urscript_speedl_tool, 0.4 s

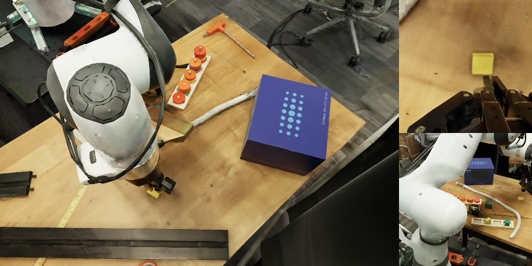R -106 572 162, 0 100 0, 88 0 -47, 2. Camera 644, 0 89 45, 100 0 0

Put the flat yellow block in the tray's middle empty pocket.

speedl(in_tool([0.003, 0.000, 0.077, 0.01, 0.00, 0.00]), a=5)
rq_move(85)
